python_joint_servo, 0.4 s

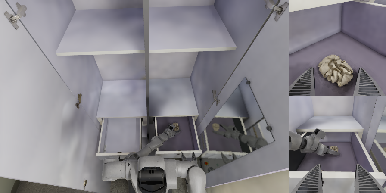R joints -163 6 17 -138 14 16 16, 190 -315 37, 88 0 -47, 1 -100 0, 83. L joints 59 -10 49 -67 -8 29 8, 500 -273 -146, 59 -52 -62, -66 -75 0, 107. Camera -144 10 1375, 57 2 -82, -1 -100 -3
right.servo_j([-2.846, 0.100, 0.299, -2.413, 0.237, 0.277, 0.283])
right.gripper.move(0.083)
left.servo_j([1.026, -0.170, 0.856, -1.164, -0.133, 0.509, 0.148])
left.gripper.move(0.107)

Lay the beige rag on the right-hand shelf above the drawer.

right.gripper.move(0.084)
left.servo_j([1.062, -0.134, 0.858, -1.310, -0.134, 0.601, 0.160])
left.gripper.move(0.108)
